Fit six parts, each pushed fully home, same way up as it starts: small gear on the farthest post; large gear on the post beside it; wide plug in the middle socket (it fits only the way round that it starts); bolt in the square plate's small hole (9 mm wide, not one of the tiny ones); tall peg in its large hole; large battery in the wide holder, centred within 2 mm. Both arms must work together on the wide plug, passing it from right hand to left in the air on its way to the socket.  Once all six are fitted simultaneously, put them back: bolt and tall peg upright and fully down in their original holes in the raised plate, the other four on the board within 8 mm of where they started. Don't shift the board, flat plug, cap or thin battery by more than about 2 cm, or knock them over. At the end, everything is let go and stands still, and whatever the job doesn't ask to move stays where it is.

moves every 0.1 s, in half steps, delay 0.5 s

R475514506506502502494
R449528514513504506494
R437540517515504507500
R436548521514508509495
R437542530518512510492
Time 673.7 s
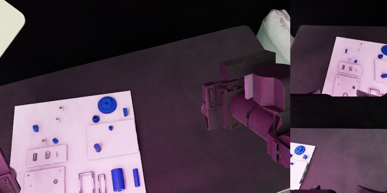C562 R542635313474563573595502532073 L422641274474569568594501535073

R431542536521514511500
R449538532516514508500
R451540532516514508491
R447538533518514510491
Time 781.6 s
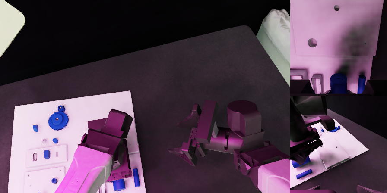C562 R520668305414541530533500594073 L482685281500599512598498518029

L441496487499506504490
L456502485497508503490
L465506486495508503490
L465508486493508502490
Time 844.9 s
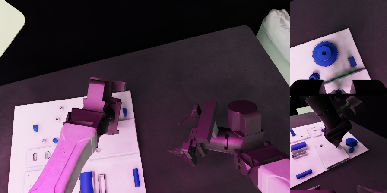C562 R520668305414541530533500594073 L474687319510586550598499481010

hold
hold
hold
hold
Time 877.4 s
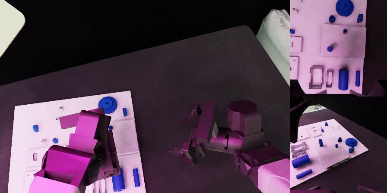C562 R520668305414541530533500594073 L473665282499593536597492522046

L414454480521498513500
L417454478521500513500
L416454480521500513500
L418454479521500513500
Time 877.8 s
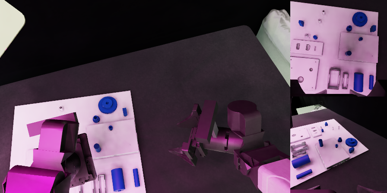C562 R520668305414541530533500594073 L460659280492589545596495526046

L427456480519502513500
L437462481518504510500
L453470484515506507500
L465476486513506506500
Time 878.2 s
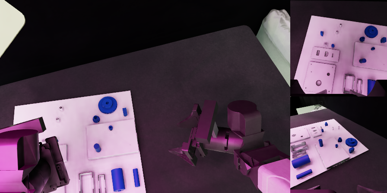C562 R520668305414541530533500594073 L445652278485583554595498531046

L475478487511506506500
L479480487509506503500
L483482488509506503500
L485484487508506503500
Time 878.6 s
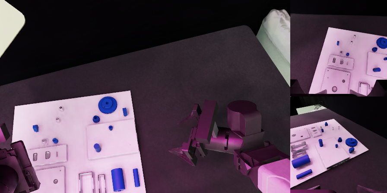C562 R520668305414541530533500594073 L432646276477576560593501536046

L491486489506506502500
L492486487506506502500
L492486487506506502500
L492486487508506503500
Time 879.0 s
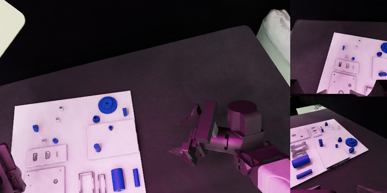C562 R520668305414541530533500594073 L426643276474573564593501536046

L497488489506506502500
L503492491504506501500
L505494491502506501500
L506494489
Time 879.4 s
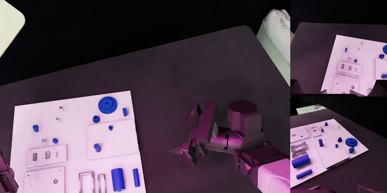C562 R520668305414541530533500594073 L423642275473571565593502537046

L508496490
L508496490
L506496489
L504498493
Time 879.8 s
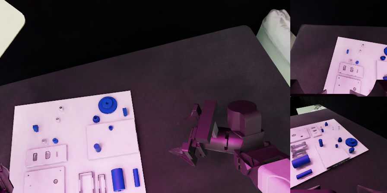C562 R520668305414541530533500594073 L421641275472569566593502537046

L502500494
L501504496
L501506496
L499504497
